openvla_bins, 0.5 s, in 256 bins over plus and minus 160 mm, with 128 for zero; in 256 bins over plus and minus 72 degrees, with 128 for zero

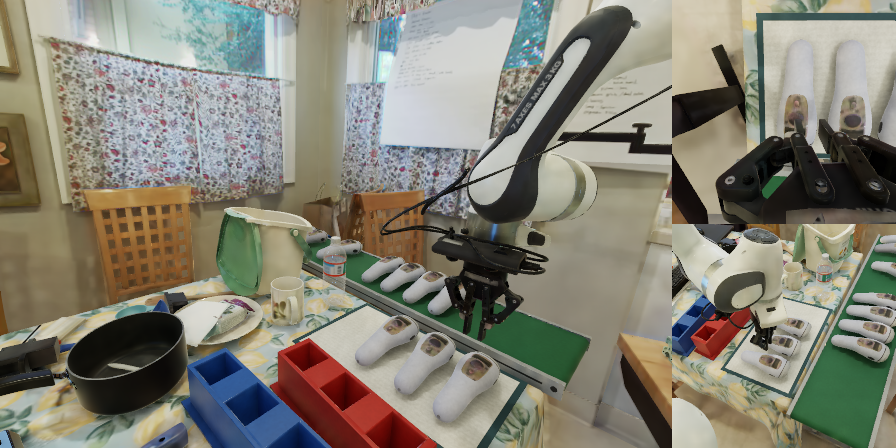R 257 196 603, -9 98 17, -71 -18 68, 19. Camera 471, 4 -96 -27

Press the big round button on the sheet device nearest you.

128 138 132 130 129 127 0
